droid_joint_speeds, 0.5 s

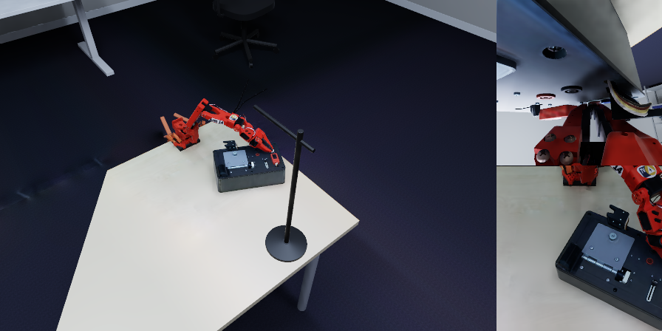R joints -31 31 -18 25 -93, 320 183 89, 67 43 -60, -49 87 7, 0. Camera 1100 -510 1074, -56 42 -71, 61 80 0

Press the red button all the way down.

[-0.02, 0.07, -0.49, 0.42, 0.00, 1.00]
